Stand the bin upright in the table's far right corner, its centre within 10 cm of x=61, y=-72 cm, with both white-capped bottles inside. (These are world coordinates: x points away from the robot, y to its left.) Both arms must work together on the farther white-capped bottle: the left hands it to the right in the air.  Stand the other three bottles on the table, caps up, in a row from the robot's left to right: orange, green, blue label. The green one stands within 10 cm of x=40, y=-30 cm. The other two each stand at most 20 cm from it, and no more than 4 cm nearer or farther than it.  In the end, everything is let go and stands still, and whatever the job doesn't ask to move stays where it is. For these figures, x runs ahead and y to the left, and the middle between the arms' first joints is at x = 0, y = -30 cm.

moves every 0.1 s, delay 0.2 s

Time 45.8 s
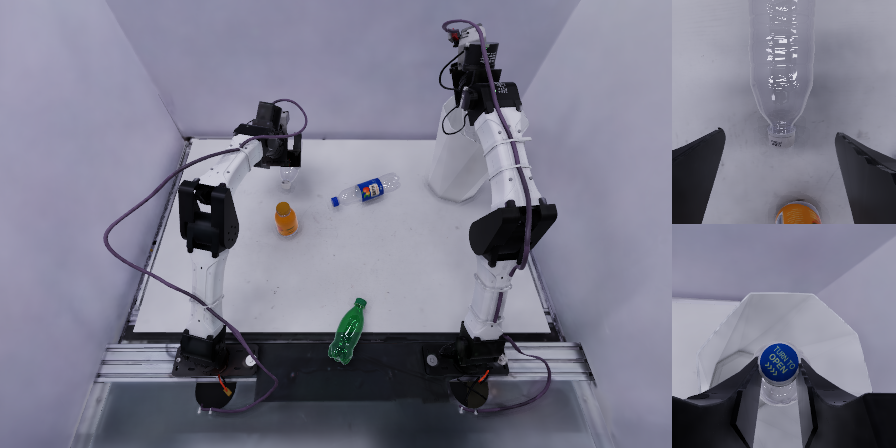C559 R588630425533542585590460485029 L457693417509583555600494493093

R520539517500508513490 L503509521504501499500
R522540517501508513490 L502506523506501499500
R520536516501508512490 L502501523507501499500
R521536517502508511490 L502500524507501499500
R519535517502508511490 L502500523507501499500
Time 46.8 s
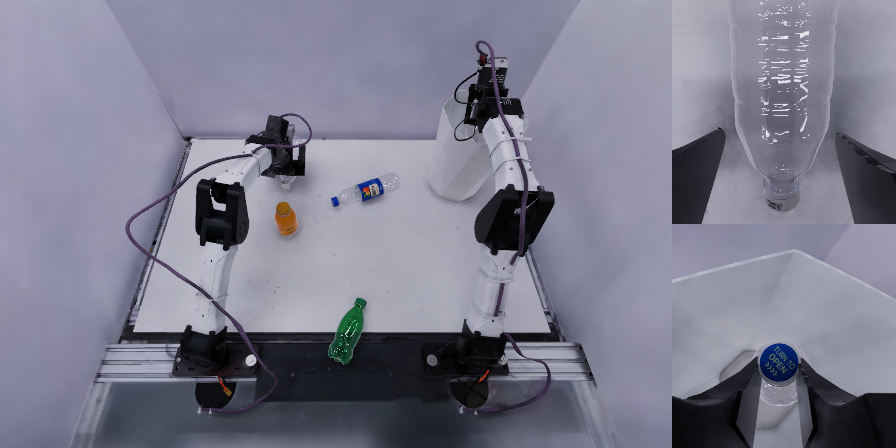C559 R604655432538553576593482467029 L458709423508585552600494493093

R507516509501503504490 L500492517507501499500
R506513508502502504490 L500492517506501499500
R506510508502502503490 L500492516506501499500
R506507508503502503490 L500491516506501499500
R507508507503502503490 L500492514506501499500
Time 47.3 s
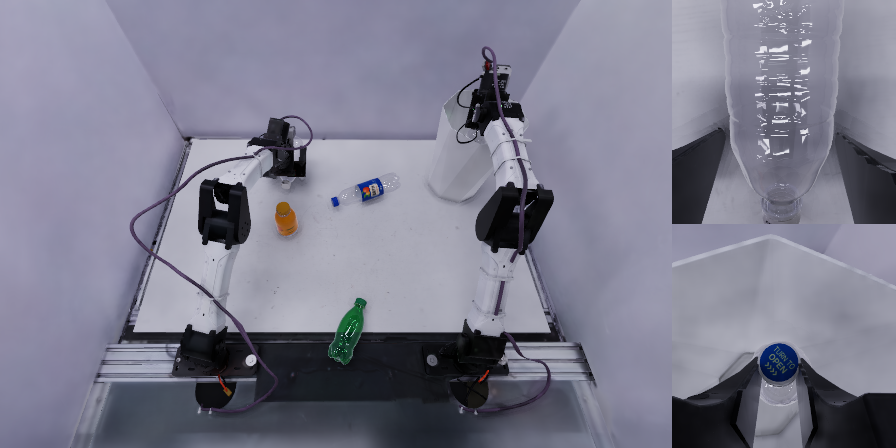C559 R607660433538555574592486464029 L459712425508584553600494493093

R506509507502502502490 L500491514506501499500
R504508506 L500491513505501499500
R503508506 L500491512505501499500
R502507505 L499491512505501499500
R502506505 L499491510504501499500
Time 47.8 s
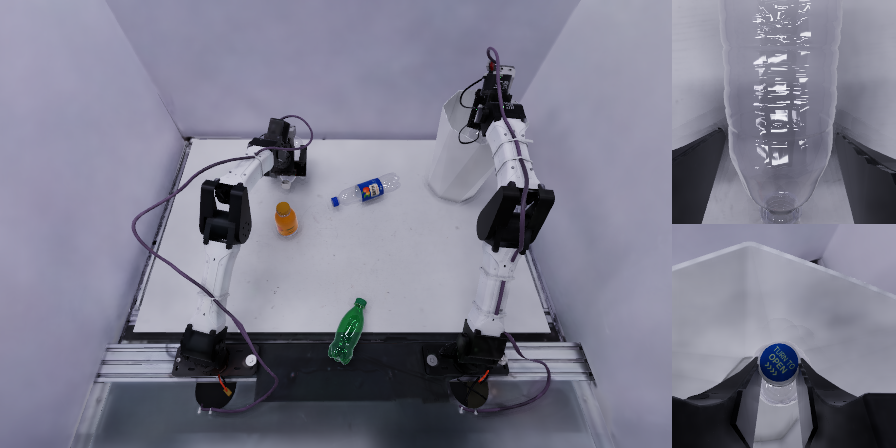C559 R608661433538555574592488462029 L459712426508584554600494493093

R502505505 L499491510504501499500
R502504505 L500491510504501499500
R501504504 L501492507503501499500
R501502503 L501494505
R501498502 L500497503
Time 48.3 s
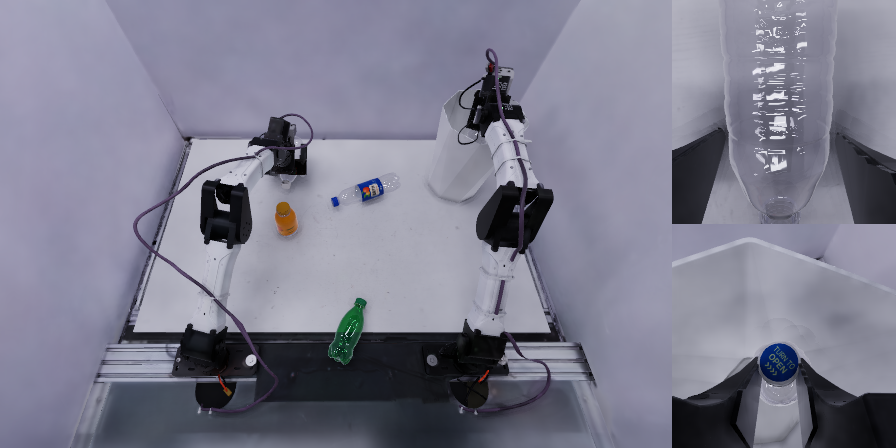C559 R608663434538555574592488462029 L459711427509582556600494493093

R501497501
R501498500
R500498500 L498502499
R500498500 L498501499
R500498500
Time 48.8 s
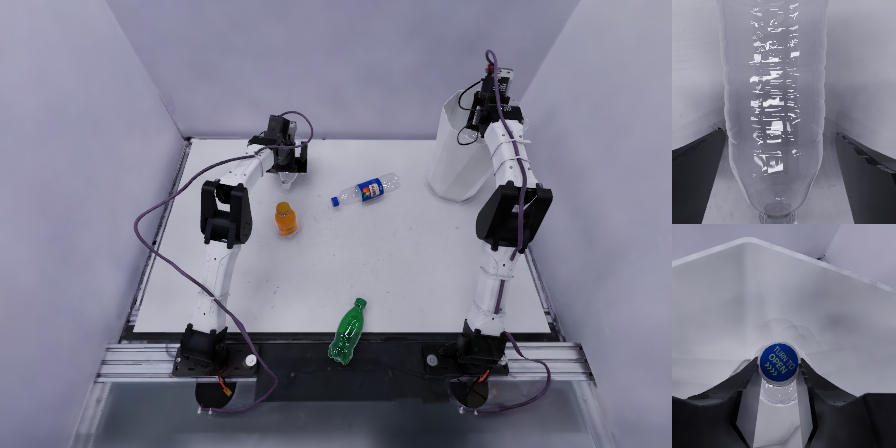C559 R609663435538555574592489461029 L460710428510582557599493492093

hold
R500498500
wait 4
R500498500500500500540 L499500499500500500460
R500498500500500500540 L499500499500500500460
R500498500500500500540 L500501499500500500460
R500499500500500500515 L500500499500500500460
R500499499500500500511 L500500498500500500460
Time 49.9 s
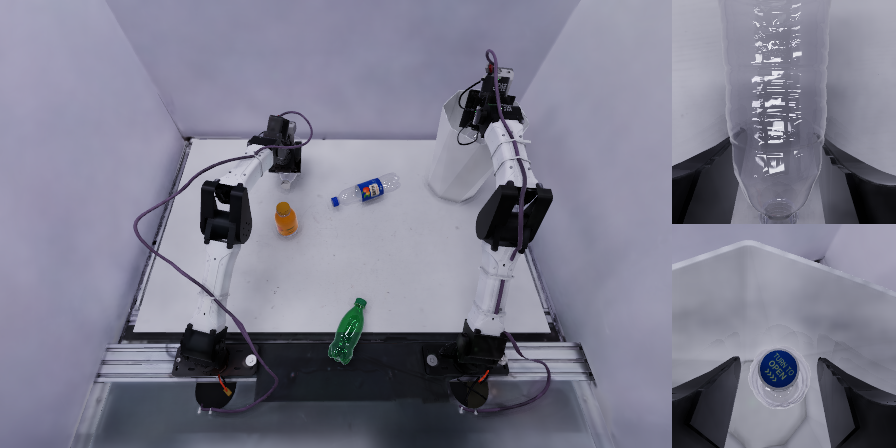C559 R609663435538554575592489461068 L460710428510581557599493492055

R500499499500500500507 L500500498500500500460
L500500497499500500460
L500500497
L500500497
R496493494500499502500 L500500497
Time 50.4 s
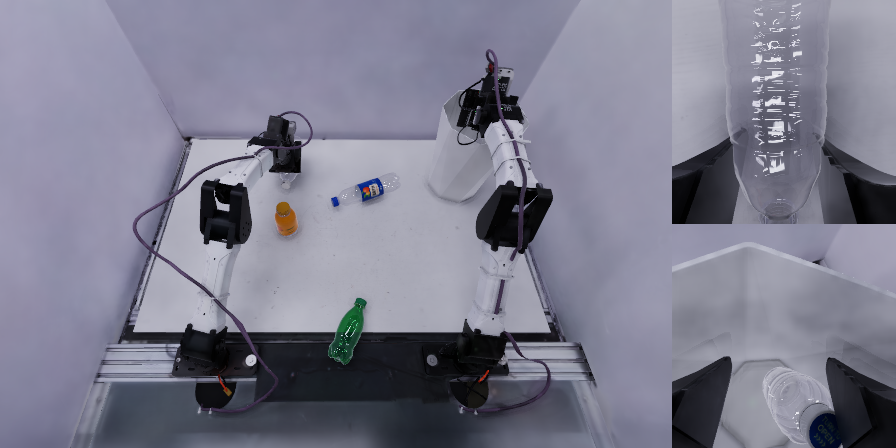C559 R609663435538554575592489461078 L460710429510581558599493492055

R491486489499498504500 L500500497
R484475479500496508500 L503487494500501500490
R477463470500494511500 L507474491501502500490
R475454467501494511500 L518465490505505499490
R475450466502494511500 L530455492510508498490
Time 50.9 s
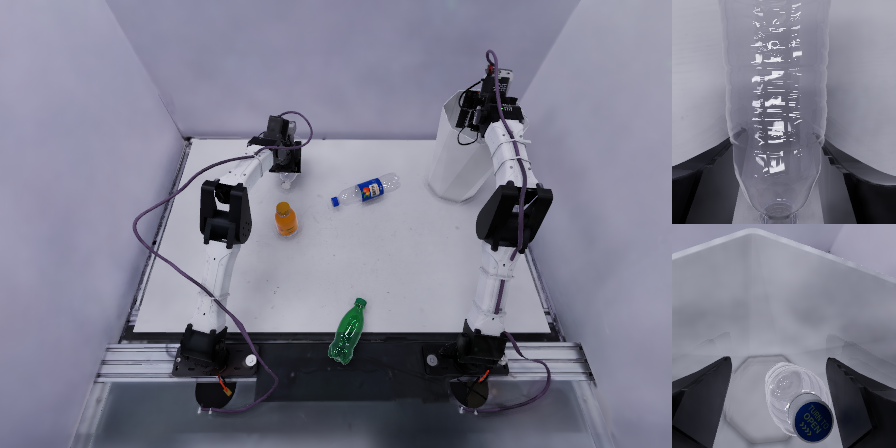C559 R606663433534558574593493463078 L459710428510581557599493492055

R476458468501495511500 L541448498515510497490
R481476475499496509500 L540450506517510496490
R480483474498495509500 L547451510520511495490
R479481473498495509500 L548455509521511495490
R477476469499495510500 L550458507522512495490
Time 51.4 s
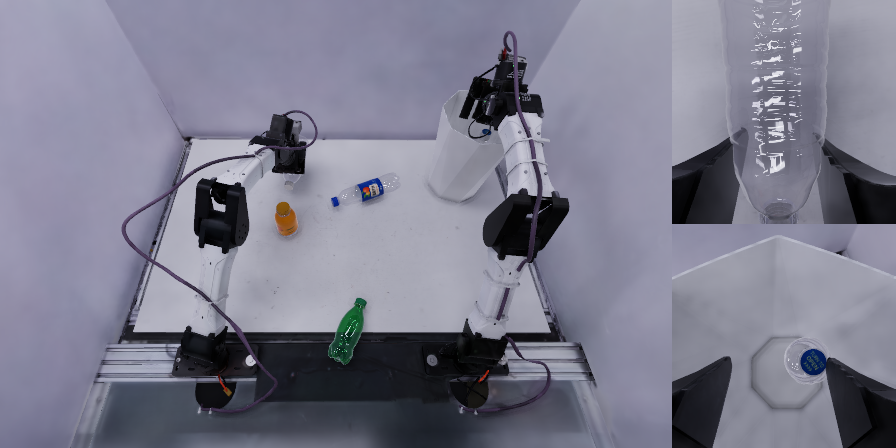C559 R601649426525558578594504467078 L467701423516579560598493484055

R475469467501495510500 L554455506524512494490
R474468466501494510500 L558449505526513492490
R473472467500494510500 L557446505527513492490
R472475468500493510500 L556443504528513491490
R471479468499493511500 L555442503528513491490
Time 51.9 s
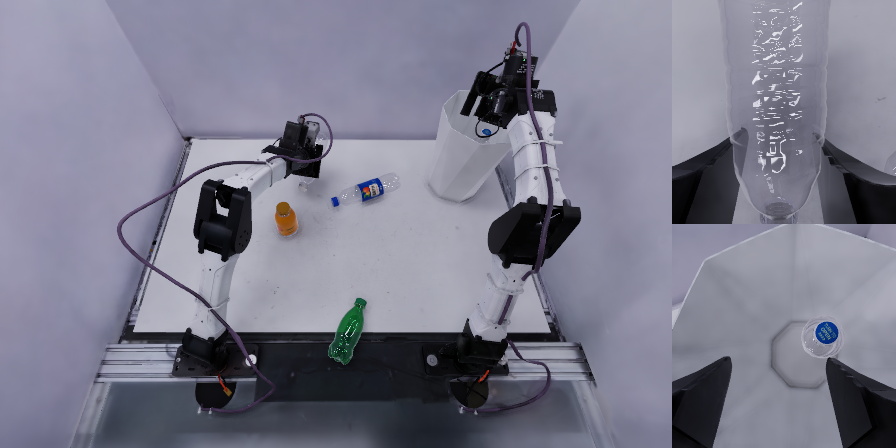C559 R595640419516558580595513471078 L480699419524571566596493472055

R470481468498493510500 L553443501527512490490
R469480468499493510500 L553442498527512490490
R468480467499493510500 L553441495527512490490
R468480467499492509500 L552440493527512490490
R466480466499492509500 L552438491528512489490
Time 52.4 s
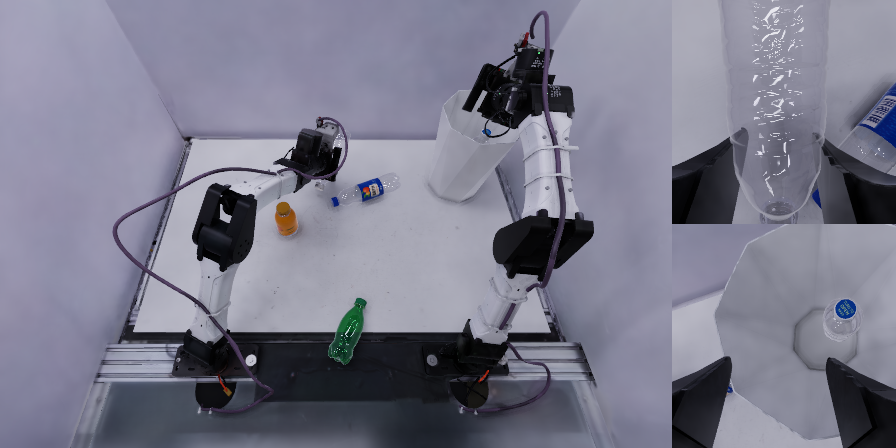C559 R590631411507557582594524476078 L495691416538556574591494458055

R464482465499491509500 L552436490528512489490
R464486465498491509500 L549437489528511489490
R461490466498491509500 L550436487528511488490
R458493468498491508500 L549436485528511488490
R457497471497491508500 L547436485527511488490
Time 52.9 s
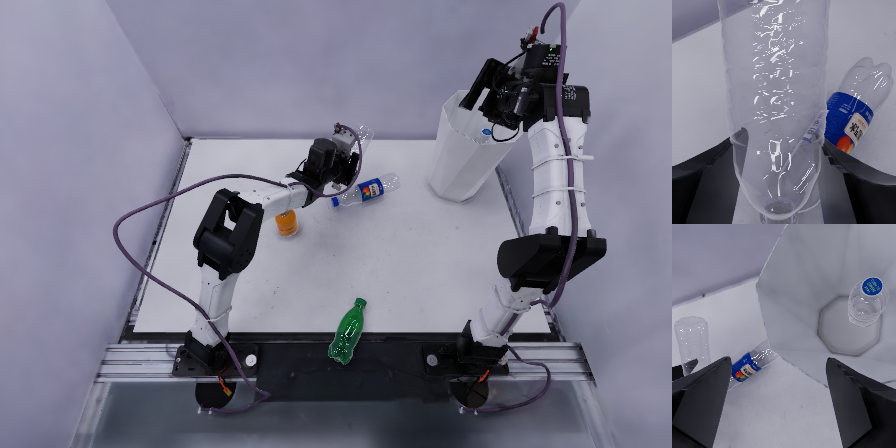C559 R581622401496554584592534482078 L512683410552537577583499445055

R455502475497490507500 L547435483527511488490
R457505478496491507500 L546436482527511488490
R459509480496492506500 L543439481526510488490
R468506485497493504500 L534446485522508489490
R472505487498494503500 L529452486519507490490
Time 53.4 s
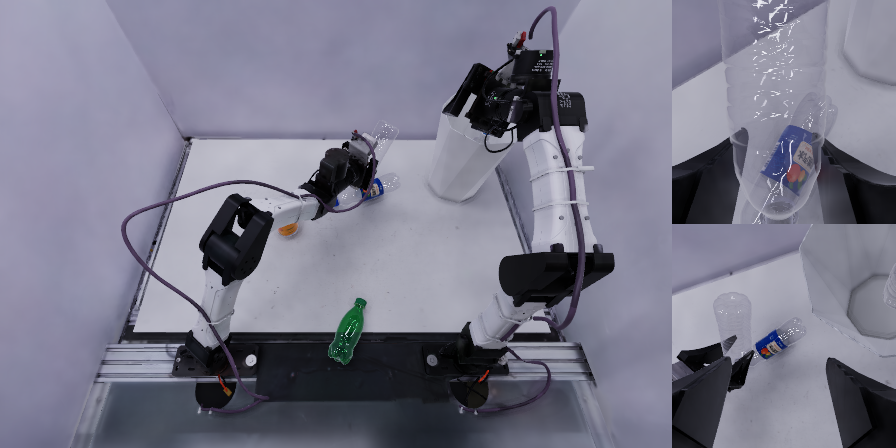C559 R568623394485556582591541489078 L527673404563517575576506435055

R476503489499495503500 L524458488517506491490
R476504490499495503500 L523463488516506492490
R477503490499495502500 L522467487515506492490
R480501491500496502500 L522472487513505493490
R482500491500496502500 L520476488511505493490
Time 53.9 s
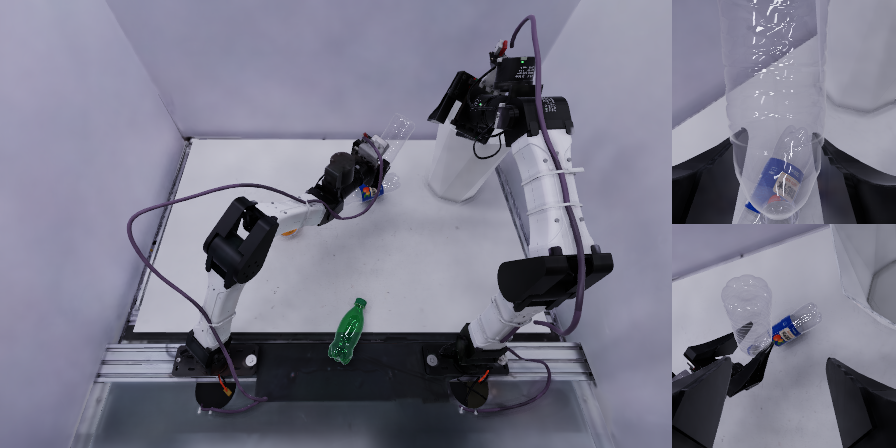C559 R561625392480558579590543491078 L533665401568504573572511432055

R483501491500496501500 L518479490510504494490
R484500491500496501500 L517481491510504494490
R484501491500496501500 L517483491509504495490
R486500491500497501500 L517485491509504495490
R488500491 L515488492507503495490
